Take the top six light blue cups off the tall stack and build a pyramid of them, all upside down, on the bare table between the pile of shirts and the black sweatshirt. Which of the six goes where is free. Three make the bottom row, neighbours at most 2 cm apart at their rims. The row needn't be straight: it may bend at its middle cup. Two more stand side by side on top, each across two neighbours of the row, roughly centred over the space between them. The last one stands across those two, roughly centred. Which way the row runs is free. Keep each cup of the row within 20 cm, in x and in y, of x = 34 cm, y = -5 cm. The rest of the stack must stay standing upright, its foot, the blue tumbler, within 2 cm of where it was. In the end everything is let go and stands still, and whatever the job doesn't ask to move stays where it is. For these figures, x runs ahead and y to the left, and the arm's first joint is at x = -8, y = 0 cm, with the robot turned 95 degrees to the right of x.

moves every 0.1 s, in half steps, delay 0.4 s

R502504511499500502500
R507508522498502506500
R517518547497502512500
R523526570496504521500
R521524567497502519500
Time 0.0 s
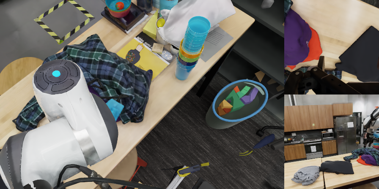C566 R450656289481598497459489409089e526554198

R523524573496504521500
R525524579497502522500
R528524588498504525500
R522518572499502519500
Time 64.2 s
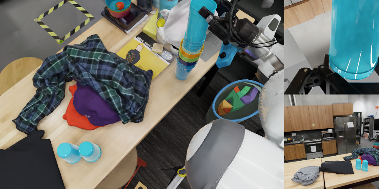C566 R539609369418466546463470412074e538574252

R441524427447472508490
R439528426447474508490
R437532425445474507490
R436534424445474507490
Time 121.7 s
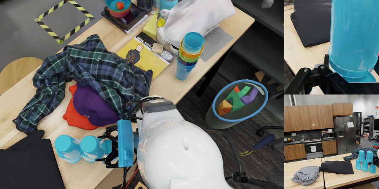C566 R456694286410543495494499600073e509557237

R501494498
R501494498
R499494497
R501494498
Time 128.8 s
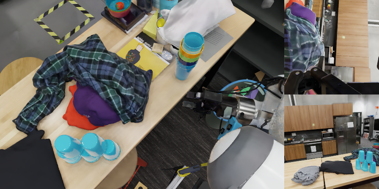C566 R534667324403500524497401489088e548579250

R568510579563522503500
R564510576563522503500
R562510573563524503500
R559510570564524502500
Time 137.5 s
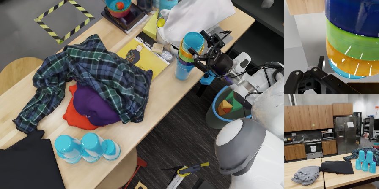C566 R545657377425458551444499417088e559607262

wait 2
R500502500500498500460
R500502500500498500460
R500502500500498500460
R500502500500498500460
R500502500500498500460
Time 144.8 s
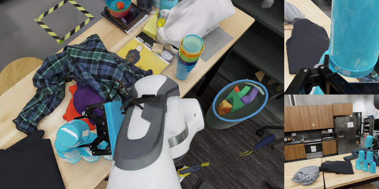C566 R449651288407536494485477596073e491552200

R491530496483512496490
R491530499487512498490
R490524501488510499490
R490524501492508502490
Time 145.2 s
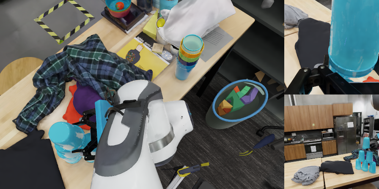C566 R446657286409542492489494599073e490553199

R492522502493508500490
R492524502494508501490
R492520502496506502490
R492518502496506502490
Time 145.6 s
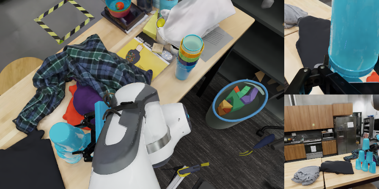C566 R446660285410543493491498600073e490553201

R492516502499506502490
R492514502
R492512502
R492510502
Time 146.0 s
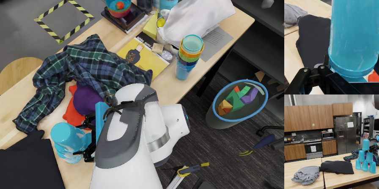C566 R446662285410543492492500600073e491552202

R492508502
R493508500
R493506500
R494506498
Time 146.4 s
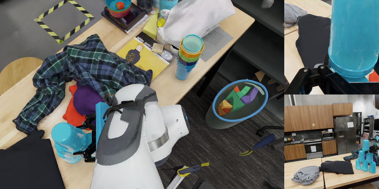C566 R446663286410543493492500600073e491552203

R497504498
hold
hold
hold
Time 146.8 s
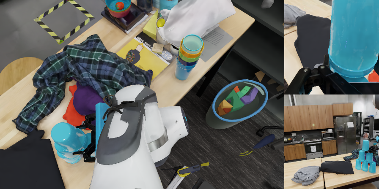C566 R445664286410543494494500600073e491552204

hold
R500500500500500500515
R500500500500500500515
R500500500500500500515
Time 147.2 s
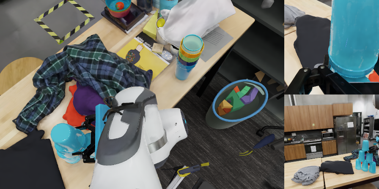C566 R445664286410543495494500600073e491552204

R500500500500500500509
hold
hold
hold
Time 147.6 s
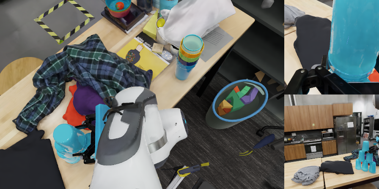C566 R445664286410542495494500600088e491552204

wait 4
R509494501
R518488502
R541472503
R564456504
R590432502
R603414504
R600410502
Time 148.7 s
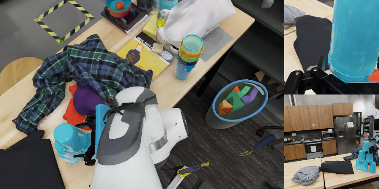C566 R446664286410543495495500600088e492552203

R591412500494498498500
R567430497494498498500
R550444493492496497500
R530464491492496497500
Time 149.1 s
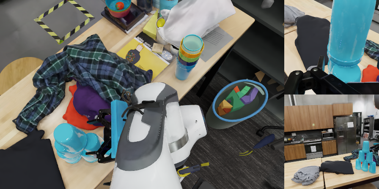C566 R461654288409542497495497600088e492552200

R519476489491496499500
R514482490491498499500
R514484490491498499500
R514484490491498499500
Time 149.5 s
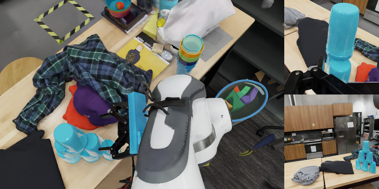C566 R467648288409542497495496600088e491553198

R514484490491498499500
R512486493494498498500
R509490497
R504496498
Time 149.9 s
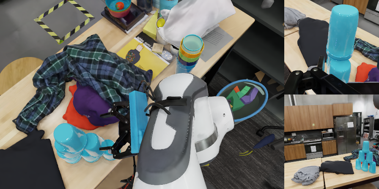C566 R467647288409542496495498600088e491553197

hold
hold
hold
hold
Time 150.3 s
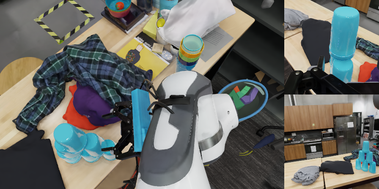C566 R469646287410542494494500600088e491553197

hold
hold
hold
hold
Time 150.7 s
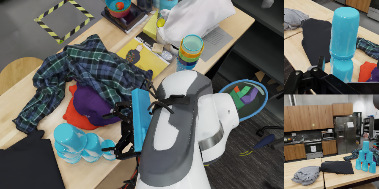C566 R469646287410542494494501600088e491553197

hold
hold
hold
hold
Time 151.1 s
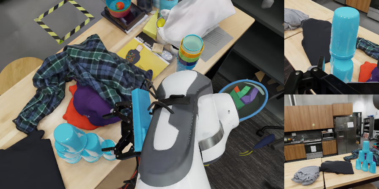C566 R469646287410542494494501600088e491553197

hold
hold
hold
hold
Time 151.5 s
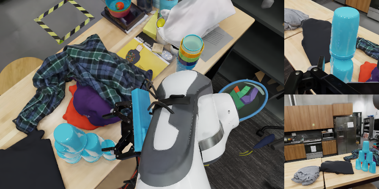C566 R469646287410542494494501600088e491553197

done
